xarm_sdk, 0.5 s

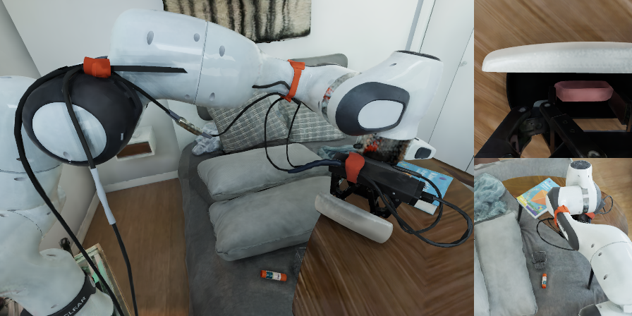R 584 -383 -4, -6 6 -100, -12 99 6, 59. Camera 137 -508 404, 55 66 -51, 74 -67 -6
arm.set_servo_cartesian([583.9, -383.1, -4.0, 176.3, -3.2, -173.0])
arm.set_gripper_position(568)

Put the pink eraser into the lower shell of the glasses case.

arm.set_servo_cartesian([584.8, -382.9, -0.2, 176.6, -3.0, -172.9])
arm.set_gripper_position(229)
